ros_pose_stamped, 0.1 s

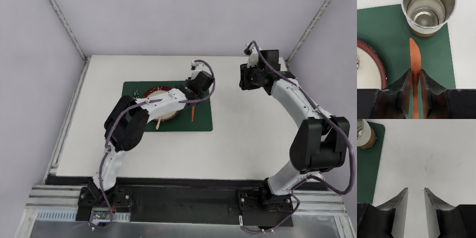R 448 -247 167, 71 16 -69, 23 -97 0, 28. L 447 -42 90, 79 -8 -61, -10 -100 1, 12. Camera -117 17 853, 49 1 -87, 2 -100 -1
right_pose: {position: {x: 0.4482, y: -0.2471, z: 0.1666}, orientation: {x: -0.913, y: -0.104, z: -0.393, w: 0.045}}
right_gripper: {position: 0.0282}
left_pose: {position: {x: 0.4472, y: -0.0419, z: 0.0899}, orientation: {x: 0.897, y: -0.041, z: 0.439, w: 0.027}}
left_gripper: {position: 0.0119}

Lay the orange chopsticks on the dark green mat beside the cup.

right_pose: {position: {x: 0.4481, y: -0.2471, z: 0.1667}, orientation: {x: -0.913, y: -0.104, z: -0.392, w: 0.045}}
right_gripper: {position: 0.0283}
left_pose: {position: {x: 0.4467, y: -0.0652, z: 0.0631}, orientation: {x: 0.904, y: 0.001, z: 0.428, w: -0.008}}
left_gripper: {position: 0.0000}
